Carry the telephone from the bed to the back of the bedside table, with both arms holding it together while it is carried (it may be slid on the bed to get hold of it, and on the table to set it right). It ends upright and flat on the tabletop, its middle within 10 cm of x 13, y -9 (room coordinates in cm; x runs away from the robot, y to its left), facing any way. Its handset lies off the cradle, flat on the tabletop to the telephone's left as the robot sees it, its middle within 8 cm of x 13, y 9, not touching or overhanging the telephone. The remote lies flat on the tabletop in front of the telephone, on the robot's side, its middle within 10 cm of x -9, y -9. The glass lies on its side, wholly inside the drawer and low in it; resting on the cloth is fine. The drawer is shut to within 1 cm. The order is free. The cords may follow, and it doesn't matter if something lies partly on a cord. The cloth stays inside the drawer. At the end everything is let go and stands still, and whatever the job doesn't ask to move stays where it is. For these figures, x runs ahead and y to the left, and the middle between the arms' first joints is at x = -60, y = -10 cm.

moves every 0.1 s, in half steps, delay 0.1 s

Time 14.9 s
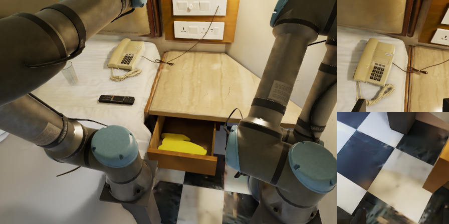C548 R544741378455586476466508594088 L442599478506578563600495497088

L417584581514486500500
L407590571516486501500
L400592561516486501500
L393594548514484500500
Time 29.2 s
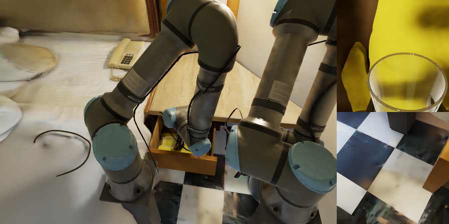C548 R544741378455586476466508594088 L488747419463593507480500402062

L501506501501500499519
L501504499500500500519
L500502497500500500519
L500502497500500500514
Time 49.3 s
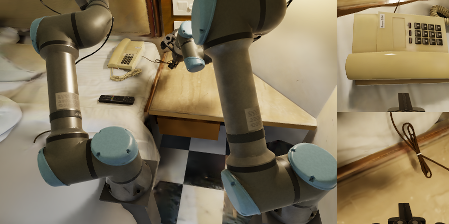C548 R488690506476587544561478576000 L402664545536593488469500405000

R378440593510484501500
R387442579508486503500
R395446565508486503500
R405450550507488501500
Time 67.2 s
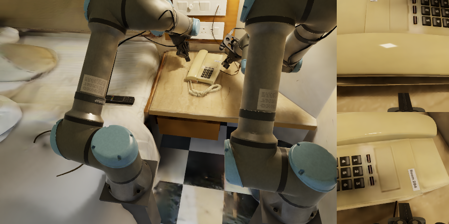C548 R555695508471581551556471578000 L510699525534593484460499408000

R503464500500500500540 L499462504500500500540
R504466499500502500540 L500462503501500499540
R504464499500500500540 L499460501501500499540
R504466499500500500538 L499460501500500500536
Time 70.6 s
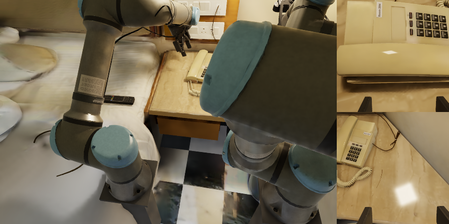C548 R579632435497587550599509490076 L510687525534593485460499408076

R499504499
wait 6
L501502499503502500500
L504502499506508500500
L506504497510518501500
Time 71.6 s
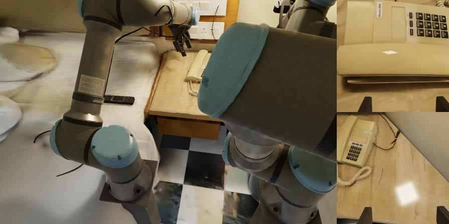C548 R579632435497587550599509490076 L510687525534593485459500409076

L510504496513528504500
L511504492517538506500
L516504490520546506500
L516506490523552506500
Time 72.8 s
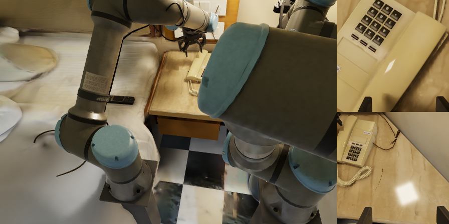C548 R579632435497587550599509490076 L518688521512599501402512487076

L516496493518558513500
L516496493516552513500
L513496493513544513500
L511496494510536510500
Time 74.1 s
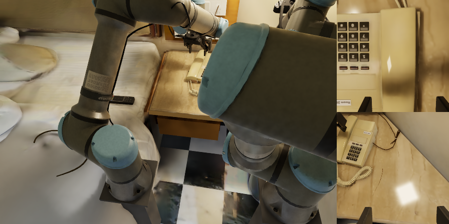C548 R579632435497587550599509490076 L522686519503599513408498539076

L500536500
L500538500
L500538500
L500534500
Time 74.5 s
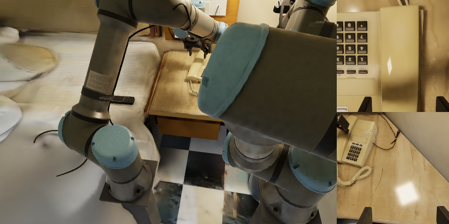C548 R579632435497587550599509490076 L523691520504599513408498539076

L499532499
L499532499
L499534499
L499532499
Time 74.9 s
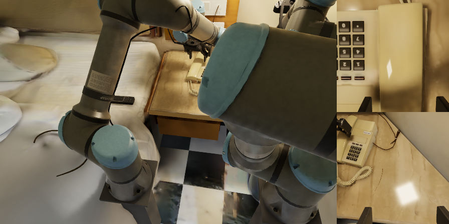C548 R579632435497587550599509490076 L523697520504599513408498539076

L499520499
L499514499
L500510500
L500510500
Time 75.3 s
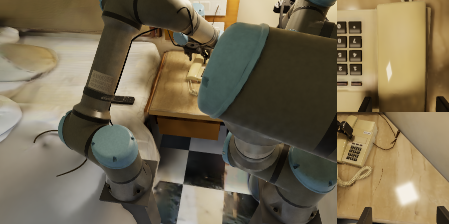C548 R579632435497587550599509490076 L523699520504599513408498539076

L500508500
L500504500500498500460
L500504500500498500460
L500502500500500500460
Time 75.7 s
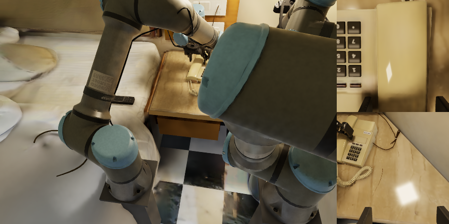C548 R579632435497587550599509490076 L523700520503599513408498539067

L499502499500500500460
L499502499500500500460
L499502499500500500460
L499502499499500501460
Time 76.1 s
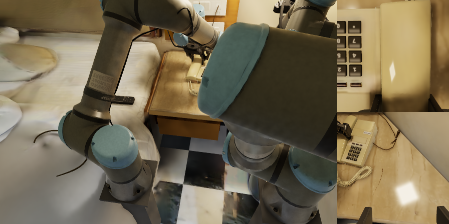C548 R579632435497587550599509490076 L523700520504599513408498539053

hold
hold
hold
hold
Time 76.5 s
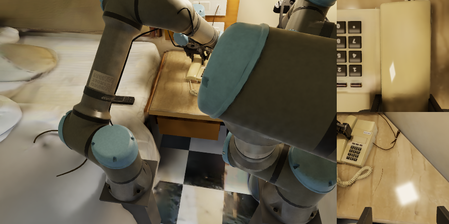C548 R579632435497587550599509490076 L523700520503599513408498539053

L499490499
L499478499
L499466499
L500460503
L501458504
L501462504
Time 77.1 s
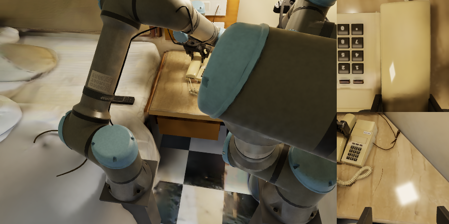C548 R579632435497587550599509490076 L522696519503599512408498539053

L503474503
L503486503
L503492503
L501492504
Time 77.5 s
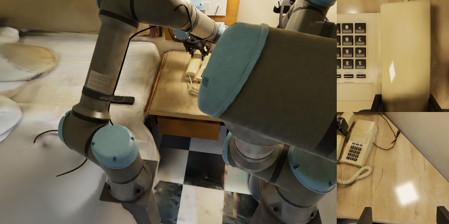C548 R579632435497587550599509490076 L522693519503599512408498539053

L501492504
L501494501
L500496500
hold
hold
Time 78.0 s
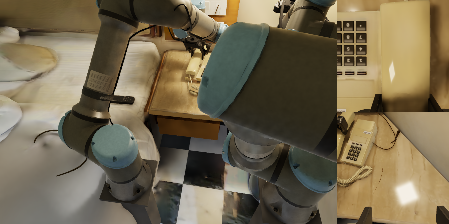C548 R579632435497587550599509490076 L523692520503599513408498539053

hold
L438516509492488500490
L323542516477468503490
L275552513472458503490
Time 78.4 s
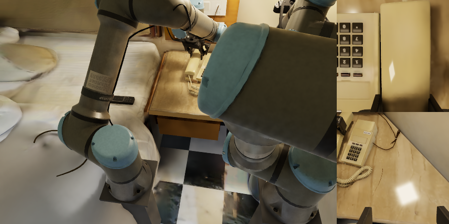C548 R579632435497587550599509490076 L516693520502599510406499535053

L353536503480472503490
L458514500494492500490
L503504500
L500504500
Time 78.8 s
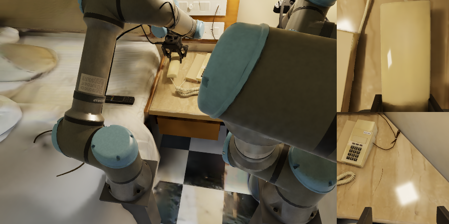C548 R579632435497587550599509490076 L493698522500600500402500521053

L500504497
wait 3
L500514500
L500526500
L500534500
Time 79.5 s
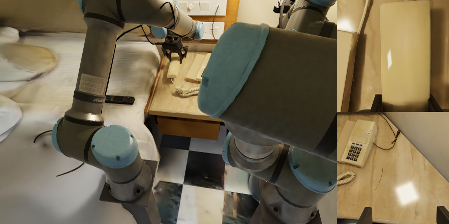C548 R579632435497587550599509490076 L493700521500600500402500521053

L500534500
L500524500
L500516500
L500508500
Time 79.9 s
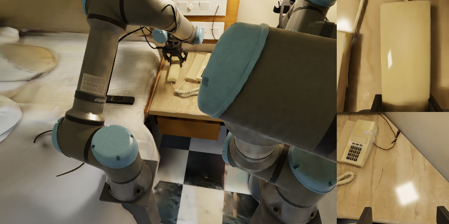C548 R579632435497587550599509490076 L493705522500600500402500521053

L500506500500500500523
L500502500500500500523
L500500500500500500523
L500500500500500500517
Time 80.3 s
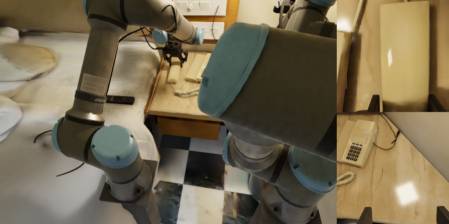C548 R579632435497587550599509490076 L493706522500600500402500521066

hold
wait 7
L500488500
L500476500
L500466500
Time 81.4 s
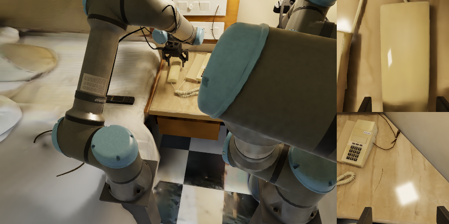C548 R579632435497587550599509490076 L493705521500600500402500521076

L501462501
L501462501
L501460501
L500460503
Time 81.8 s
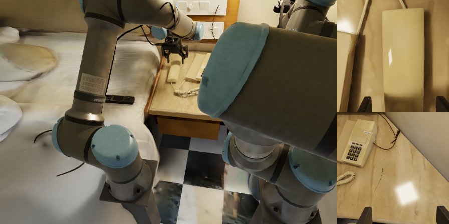C548 R579632435497587550599509490076 L493700521500600500402500521076

L501464504
L501478504
L501488501
L501494501
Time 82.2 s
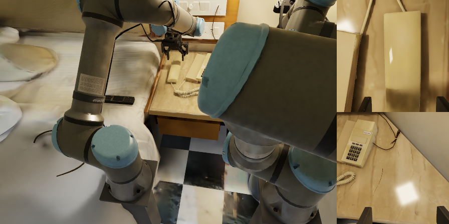C548 R579632435497587550599509490076 L493695521500600500402500521076

L501494501
L500496503
L500496503
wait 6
L494498497500496500500
L477494489499488501500
L452488477499476501500
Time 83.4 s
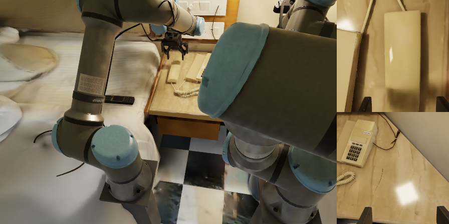C548 R579632435497587550599509490076 L492694521500600500402500520076

L425482465499464501500
L405476451500452500500
L388472436500442500500
L377472422500434500500
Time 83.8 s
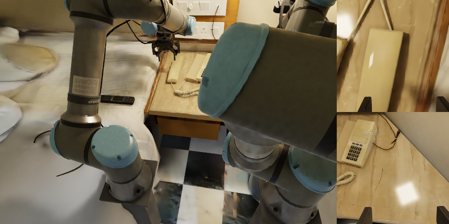C548 R579632435497587550599509490076 L479690514500600499400500496076

L370472410500428500500
L368474397500424500500
L368478386500422500500
L374482377500422500500
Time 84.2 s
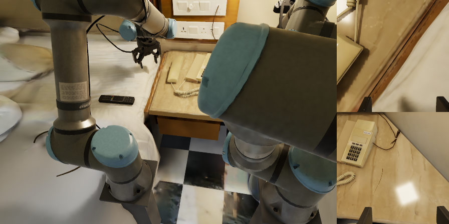C548 R579632435497587550599509490076 L455685498500600499412500452076

L381486373500424500500
L391490371500426500500
L404494373500430500500
L419498380500436500500
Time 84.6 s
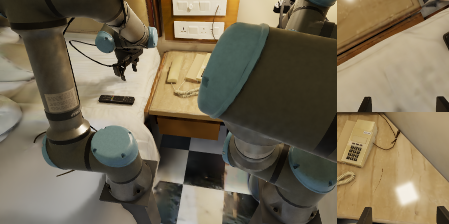C548 R579632435497587550599509490076 L434683475501600500445500417076

L433500394501444501500
L448504411501454501500
L463504432500466500500
L477504458500478500500
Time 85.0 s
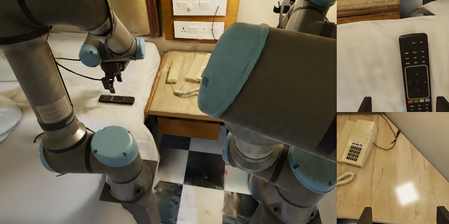C548 R579632435497587550599509490076 L423682456500600500476500403076

L490502482500490500500
L497502494
hold
hold
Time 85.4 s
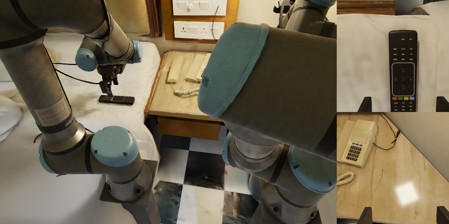C548 R579632435497587550599509490076 L420683453500600500482501402076

hold
L500514497
L500526497
L499534496
L497534497
L497534497
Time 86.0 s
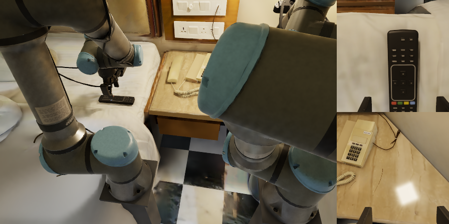C548 R579632435497587550599509490076 L420687452500600501482501402076

L497536497
L497534497
L497528497497498500500
L499526499
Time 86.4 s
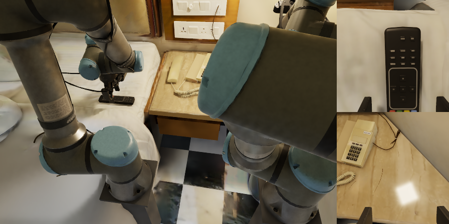C548 R579632435497587550599509490076 L420692452500600500482500402076

L500528500
L500520500
L501510499
hold
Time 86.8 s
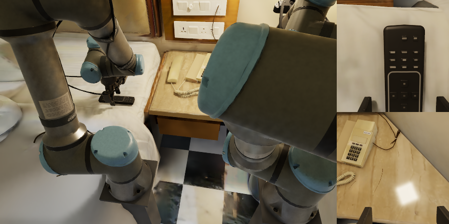C548 R579632435497587550599509490076 L420696452500600500483500401076

L501500499500500500460
L500500500500500500460
L500500500500500500460
L500500500500500500460
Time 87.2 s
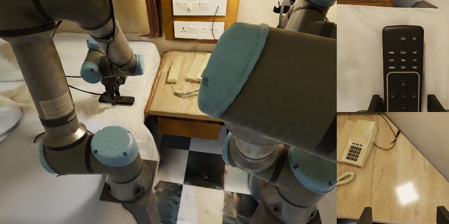C548 R579632435497587550599509490076 L420696452500600499483499401051

L500500500500500500460
L500500500500500500460
L500500500500500500460
L500500500500500500460
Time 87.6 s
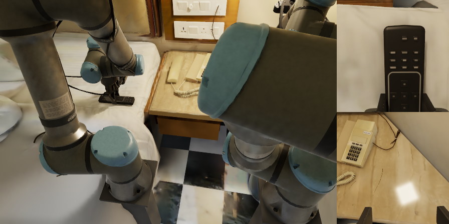C548 R579632435497587550599509490076 L420696452500600500483500401042

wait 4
L500488500
L500476500
L500466500
L501466501
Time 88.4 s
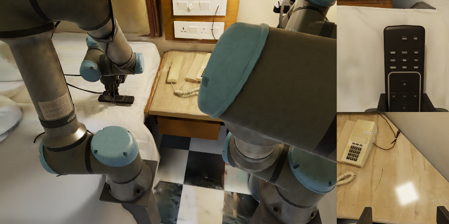C548 R579632435497587550599509490076 L420693452500600499483499401042

L501466501
L500466503
L499466501
L499470501
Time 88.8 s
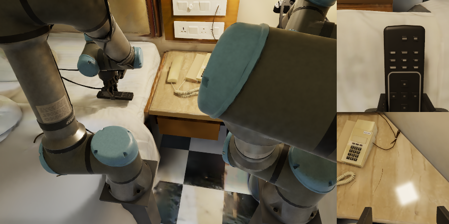C548 R579632435497587550599509490076 L420688452500600499483499401042

L500480500
L500492500
hold
hold
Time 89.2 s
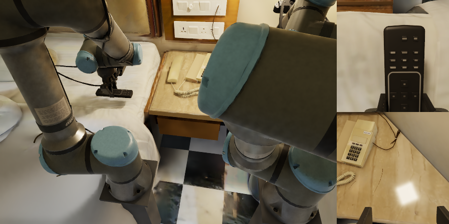C548 R579632435497587550599509490076 L420685452500600499483499401042

hold
L513500507
L548504525
L602512548
L660520564500502500490
L708526564
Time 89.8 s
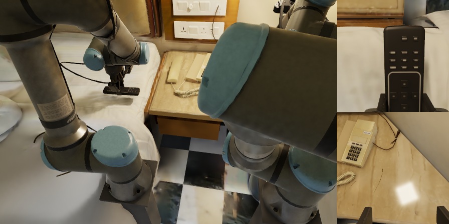C548 R579632435497587550599509490076 L431686457500600500483500401042

L748532552500504500490
L773536527
L784540498
L779540467500502500490
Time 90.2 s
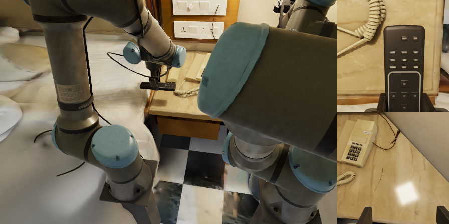C548 R579632435497587550599509490076 L476692465500600500481500402042

L757540446
L719534433
L665528436500502500490
L602518455
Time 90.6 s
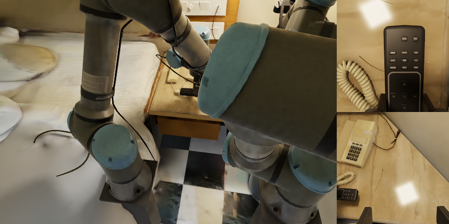C548 R579632435497587550599509490076 L521698456500600500480500402042

L544510479
L513502496
hold
hold
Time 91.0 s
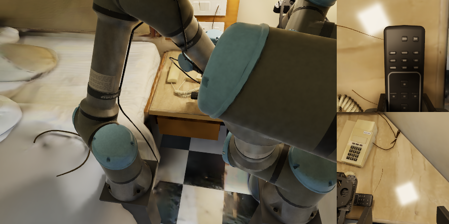C548 R579632435497587550599509490076 L530700451500600500479500402042

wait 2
L500514500
L500526500
L500534500
L499534499
L499532499
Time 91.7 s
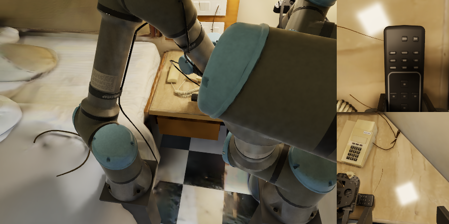C548 R579632435497587550599509490076 L530704452500600500480500402042

L499530499
L499520499
L499518499
L500518500
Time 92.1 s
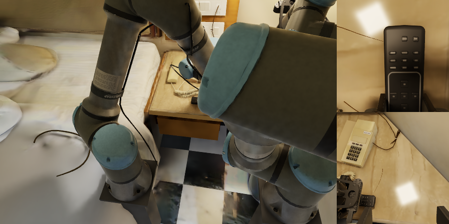C548 R579632435497587550599509490076 L530709451500600500480500402042

L500516500
L500510500
L500504500
L500504500500500500524
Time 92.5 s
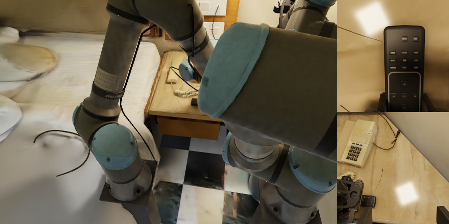C548 R579632435497587550599509490076 L530711451500600500480500402042

L500502500500500500524
L500500500500500500524
L500500500500500500518
L500500500500500500505
